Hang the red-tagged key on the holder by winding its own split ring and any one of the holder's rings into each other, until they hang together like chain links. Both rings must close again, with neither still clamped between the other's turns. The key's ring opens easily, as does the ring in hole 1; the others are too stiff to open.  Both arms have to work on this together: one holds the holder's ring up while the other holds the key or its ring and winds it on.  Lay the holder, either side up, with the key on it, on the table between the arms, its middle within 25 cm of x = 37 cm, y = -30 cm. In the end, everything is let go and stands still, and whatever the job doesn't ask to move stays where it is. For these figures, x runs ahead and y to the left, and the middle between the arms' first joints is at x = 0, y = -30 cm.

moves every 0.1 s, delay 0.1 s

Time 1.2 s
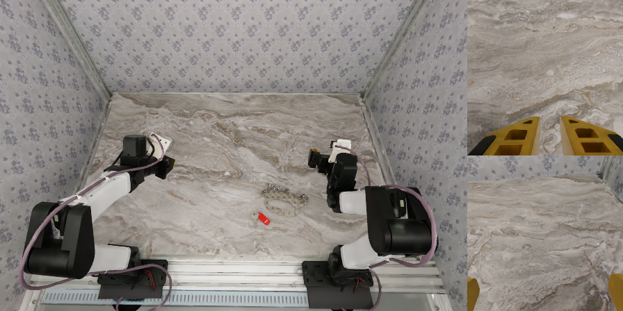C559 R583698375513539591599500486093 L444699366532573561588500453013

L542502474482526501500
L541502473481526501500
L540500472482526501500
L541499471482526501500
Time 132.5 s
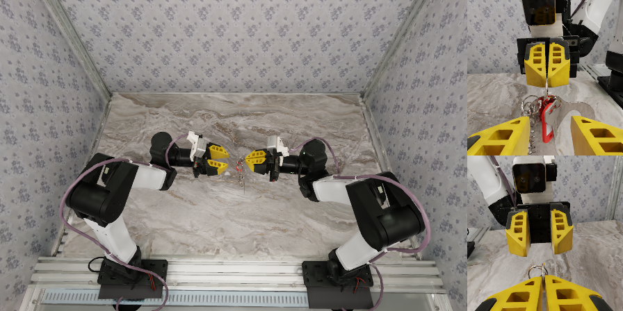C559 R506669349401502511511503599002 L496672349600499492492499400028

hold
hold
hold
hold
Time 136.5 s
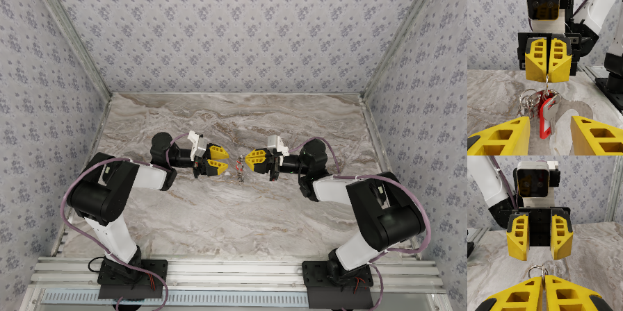C559 R506668349401501511511501599002 L496673349600500492492491401028

R501505501498493502499 L509496498482501499500
R501508499497493502499 L510494497482501498500
R502509500497493502499 L511493497482500498500
R503508500497493502499 L512493498482500498500
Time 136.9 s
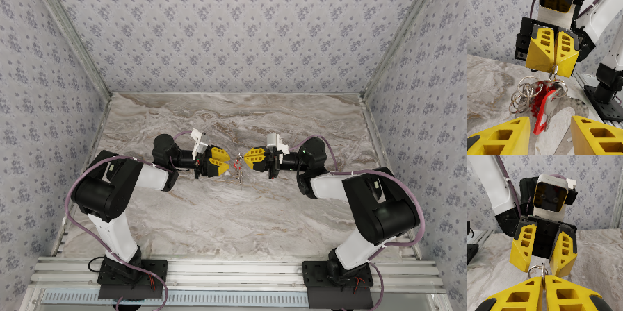C559 R505667349400498506506500600002 L497674349600499492492471405028

R503508501497493502499 L512493499482500498500
R503507501497493501499 L512494499482500498500
R503508501497495501499 L509493500488499497500
R503509500496496500499 L507491500494499497500
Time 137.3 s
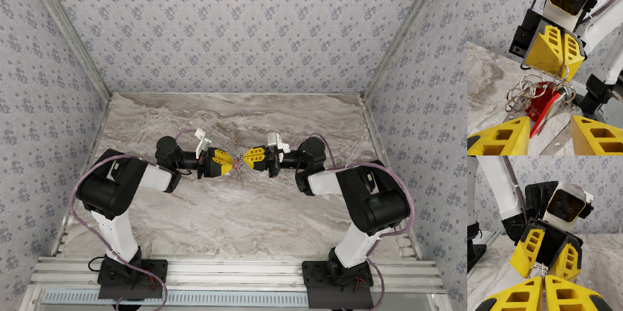C559 R505667349400495500500499600002 L499675348600498491492451413028

R503510500496498499499 L506490500500499497500
R503511501496499499499 L505490499502499497500
R503511502495499499499 L505491499503499498500
R503511503496499499499 L505491499504499498500
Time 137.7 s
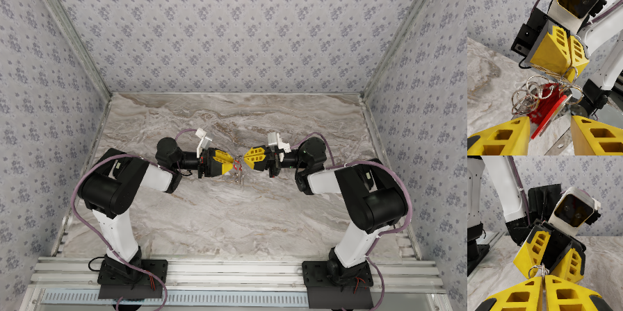C559 R505667348400495498498499600002 L499675348600497492492447416028

R502508502496500499499 L504492499503500498500
R501503500 L503493500503500498500
L501493501503500498500
L501496501
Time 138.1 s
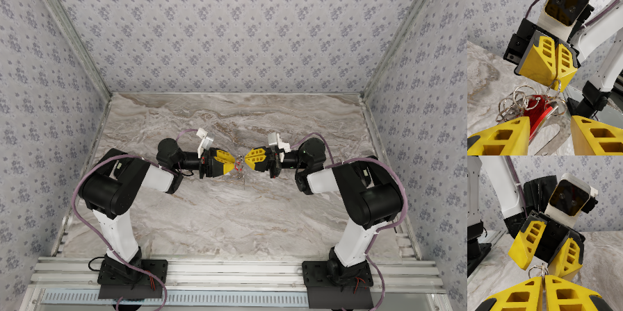C559 R506669349400495497497503600002 L500674348600496492491448415028

L501497501
L501498501
hold
hold
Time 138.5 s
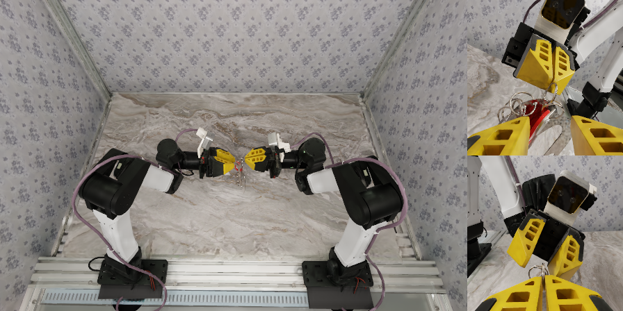C559 R506669349400495497497503600002 L500673348600496492491449414028

hold
hold
hold
hold
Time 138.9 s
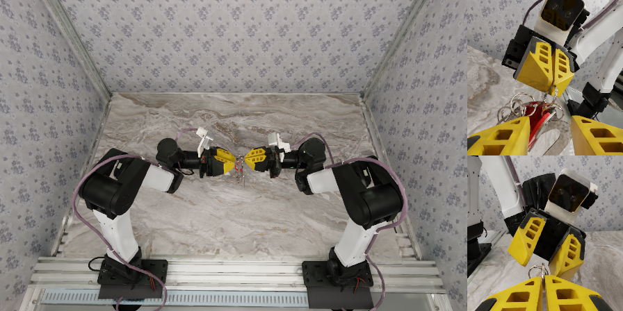C559 R506669349400495497497503600002 L501673348600495492491450414028

hold
hold
hold
hold
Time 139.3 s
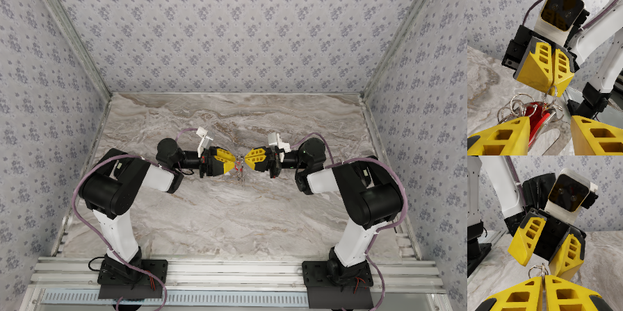C559 R506669349400495497497503600002 L501673348600495492491450414028

hold
hold
hold
hold
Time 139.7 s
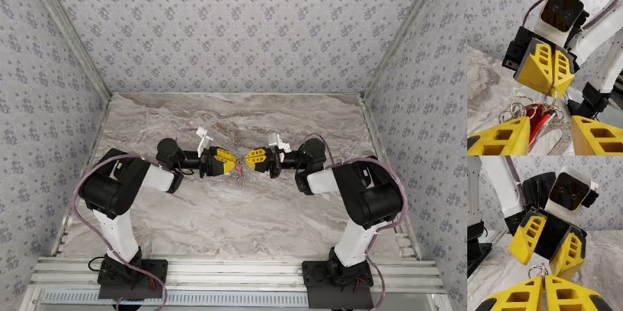C559 R506669349400496497497503600002 L501673348600495492491450414028

hold
hold
hold
hold
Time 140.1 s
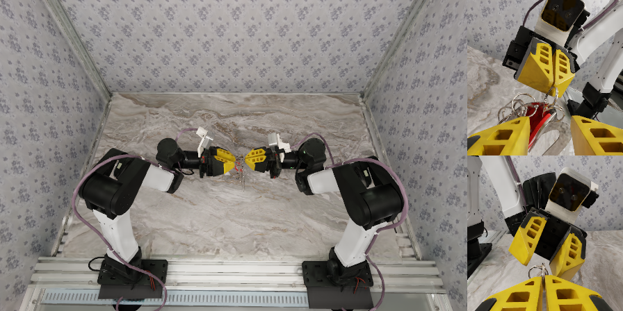C559 R506669349400496497497503600002 L501673348600495492491450414028

hold
hold
hold
hold
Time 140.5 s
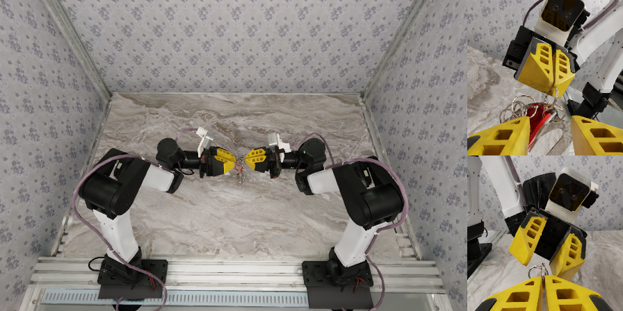C559 R506669349400496498497503600002 L501673348600495492491450414028

hold
hold
hold
hold
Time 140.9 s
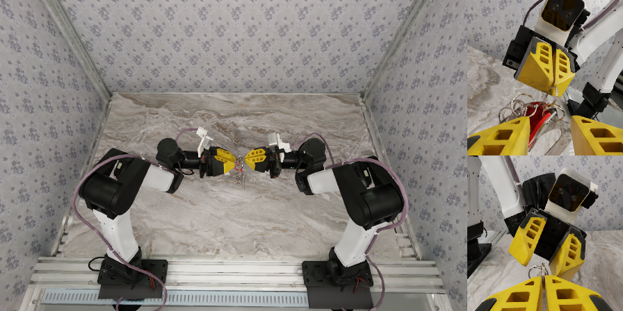C559 R506669349400496498498503600002 L501673348600495492491450414028

hold
hold
hold
hold
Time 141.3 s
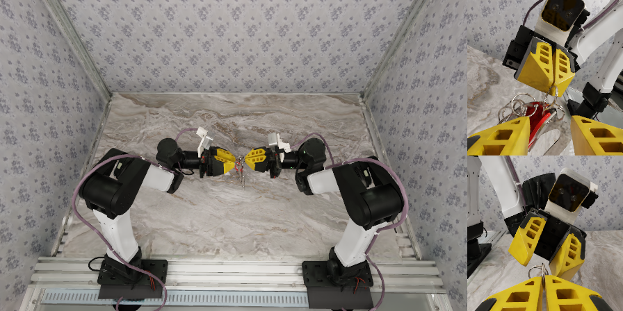C559 R506669349400496498498503600002 L501673348600495492491450414028

hold
hold
hold
hold
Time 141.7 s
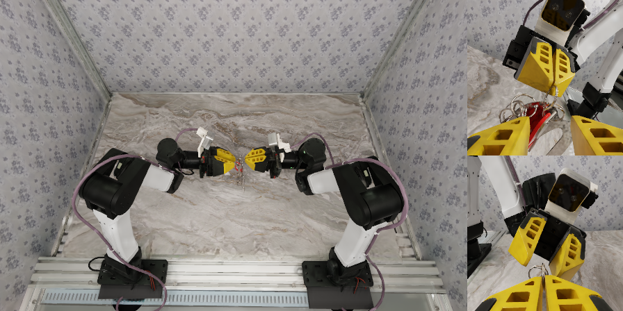C559 R506669349400496498498503600002 L501673348600495492491450414028

hold
hold
hold
hold
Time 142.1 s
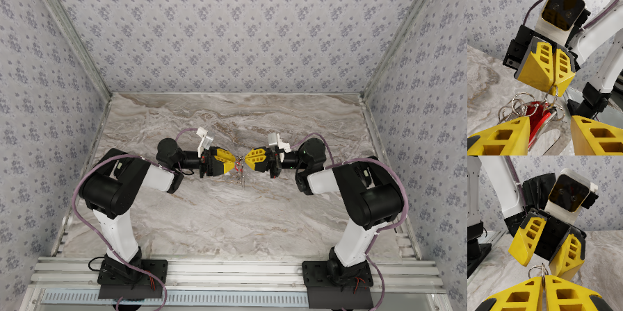C559 R506669349400496498498503600002 L501673348600495492491450414028

hold
hold
hold
hold
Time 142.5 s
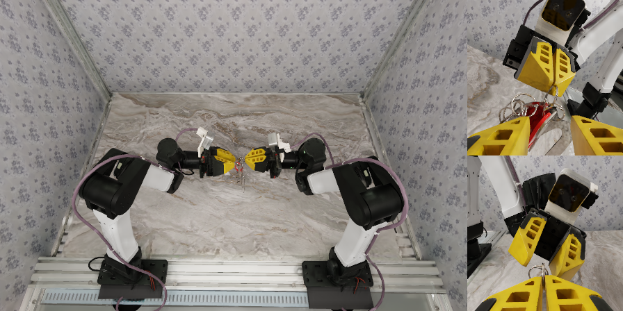C559 R506669349400496498498503600002 L501673348600495492491450414028

hold
hold
hold
hold
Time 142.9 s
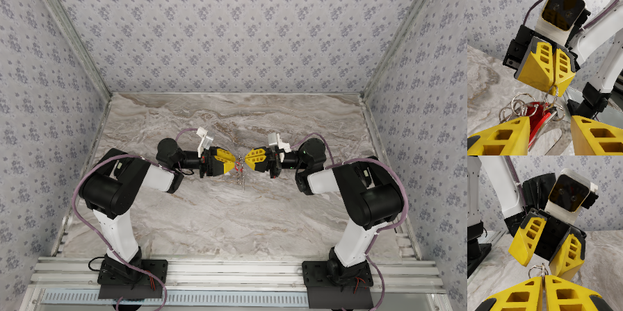C559 R506669349400496498498503600002 L501673348600495492491450414028

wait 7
L501500500
L503500500
L505500499
L505499499
L505499500
L505499502
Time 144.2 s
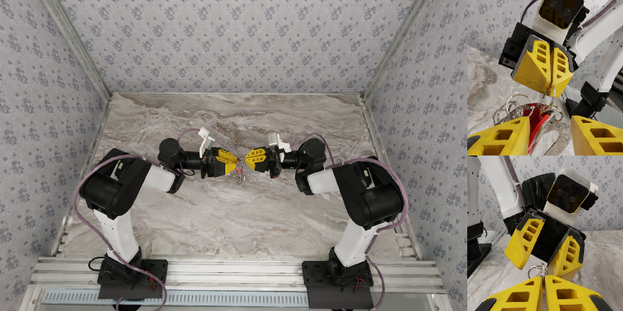C559 R506669349400496498498503600002 L502673347599496491490449415028

L506498502
L506497502
L504498503
L502498503502497500500
